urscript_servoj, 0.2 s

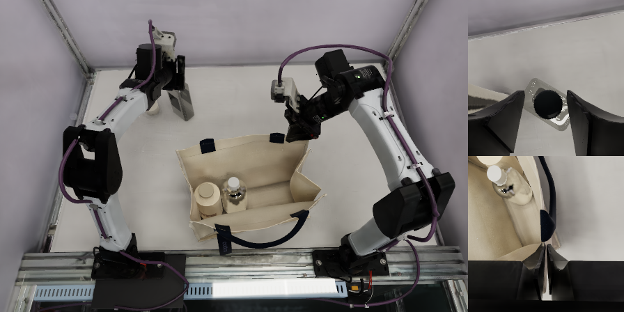R joints 17 89 95 -78 -41 -54, 263 -133 248, 4 70 -71, 98 -18 -11, 4. L joints -12 109 87 -8 0 -1, 541 194 180, 85 -17 -49, -20 -98 0, 55. Camera -186 -8 946, 49 2 -87, -1 -100 -3
servoj([0.2932, 1.5493, 1.6499, -1.3588, -0.7194, -0.9355]) # right
rq_move(242) # right
servoj([-0.2024, 1.9111, 1.5238, -0.1398, 0.0009, -0.0099]) # left
rq_move(95) # left

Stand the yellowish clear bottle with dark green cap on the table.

rq_move(255) # right
servoj([-0.2049, 1.8954, 1.5450, -0.1975, 0.0083, -0.0057]) # left
rq_move(96) # left
